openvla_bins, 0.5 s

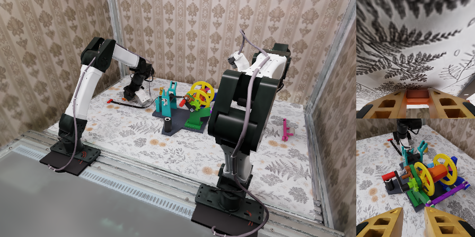R 162 -114 727, -58 -3 82, 76 -38 52, 21. L -271 -114 1175, -43 57 70, -51 49 -71, 21. Camera 598, 0 -82 -58

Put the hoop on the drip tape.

128 128 128 128 128 128 59 129 126 128 128 128 128 0
